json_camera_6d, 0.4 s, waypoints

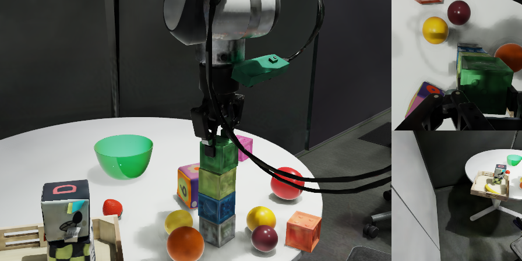R 44 33 938, 1 94 34, -62 27 -74, 49. Camera 568, 0 -93 -36
{"arm": {"position": [0.044, 0.033, 0.938], "rotation": [0.785, 0.202, -0.585, -0.619, 0.272, -0.737], "gripper": 0.049}}

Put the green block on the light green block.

{"arm": {"position": [0.041, 0.031, 0.941], "rotation": [0.786, 0.223, -0.576, -0.618, 0.278, -0.735], "gripper": 0.009}}
